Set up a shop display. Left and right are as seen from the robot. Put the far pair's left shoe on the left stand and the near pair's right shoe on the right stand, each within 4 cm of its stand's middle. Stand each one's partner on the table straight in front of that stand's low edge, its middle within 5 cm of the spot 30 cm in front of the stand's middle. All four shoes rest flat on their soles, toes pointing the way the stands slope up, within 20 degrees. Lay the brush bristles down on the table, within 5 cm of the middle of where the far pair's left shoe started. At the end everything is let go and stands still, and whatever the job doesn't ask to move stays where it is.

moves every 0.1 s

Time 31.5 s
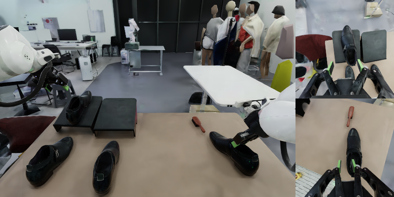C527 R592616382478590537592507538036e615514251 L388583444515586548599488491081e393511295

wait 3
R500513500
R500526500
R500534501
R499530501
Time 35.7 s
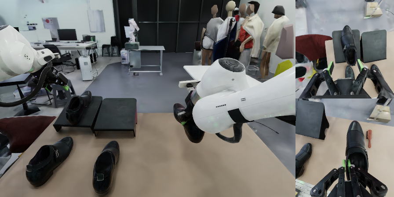C527 R538602402482586547596505528006e596508274 L388583444515586548599488491081e393511295

R450497523503504500494
R449497524503504500494
R449498523503504500494
R450497524503504500494
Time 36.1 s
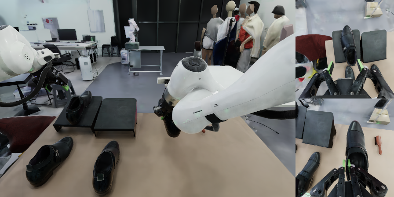C527 R516601411483584552597505523006e589510289 L388583444515586548599488491081e393511295

R450498524503504500494
R449499524503504500494
R449500524503504500494
R448499523503504500494
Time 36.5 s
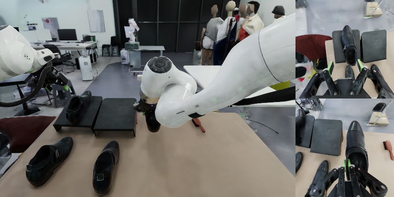C527 R494600419486581556598505518006e584516306 L388583444515586548599488491081e393511295

R448499523503504500494
R449500524503504499494
R449501525502504499494
R448501524502504500494
